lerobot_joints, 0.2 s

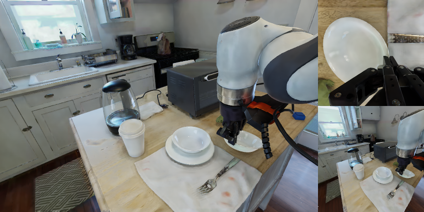R joints -1 11 13 -140 -25 145 35, 466 73 65, -1 -19 -98, 4 98 -19, 4. Camera 297 481 413, 71 -53 -47, -62 -78 -7
{"j1.pos": -1.2, "j2.pos": 10.8, "j3.pos": 12.6, "j4.pos": -139.8, "j5.pos": -24.7, "j6.pos": 145.4, "j7.pos": 35.4, "grip.pos": 5}

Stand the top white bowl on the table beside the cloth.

{"j1.pos": -0.6, "j2.pos": 14.0, "j3.pos": 11.5, "j4.pos": -139.4, "j5.pos": -28.0, "j6.pos": 147.2, "j7.pos": 38.0, "grip.pos": 3}
